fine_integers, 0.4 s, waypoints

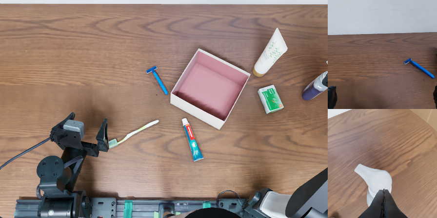R 365 -487 208, 64 -42 -65, -55 -84 1, 1. L 236 218 172, 96 -21 -17, -20 -98 7, 94. Camera 19 13 895, 33 0 -94, 1 -100 0
36460,-48740,20795,25396,-7519,11716,99,23638,21811,17235,22633,-1552,18981,9380

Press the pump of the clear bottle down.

39249,-49777,17767,25479,-7482,11741,172,23639,21810,17260,22627,-1555,18990,9380
